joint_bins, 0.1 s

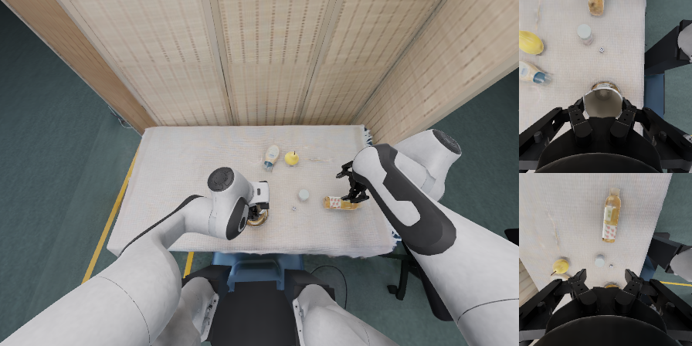R joints -20 -13 6 -138 17 120 15, 438 -311 252, -1 25 -97, -100 -10 -1, 78. L joints -19 -12 -11 -153 -26 147 31, 369 13 177, 2 -24 -97, -100 -8 0, 69. Camera 223 -11 875, 38 3 -92, 5 -100 -1

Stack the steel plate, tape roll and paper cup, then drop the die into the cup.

128 125 130 126 122 131 134 235 130 129 124 128 138 127 117 87
